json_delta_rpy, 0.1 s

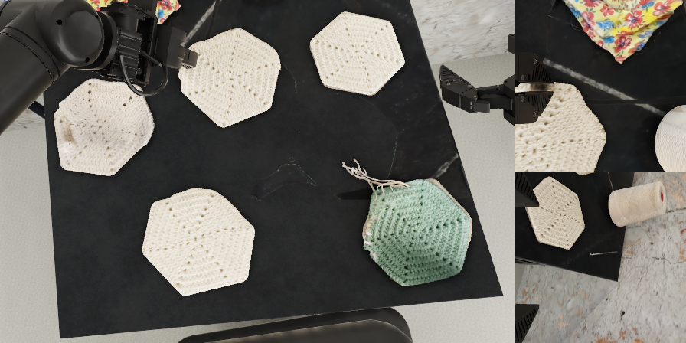R 484 -342 136, 78 23 -58, 28 -96 -1, 108. L 609 102 36, 33 -12 -94, -35 -94 0, 9. Camera 136 -19 853, 29 2 -96, -14 -99 -6

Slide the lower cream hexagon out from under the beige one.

{"left": {"position": {"x": 0.7, "y": -2.6, "z": -0.1}, "rotation": {"roll": 0.1, "pitch": 0.1, "yaw": 0.7}, "grip": 0.00}}
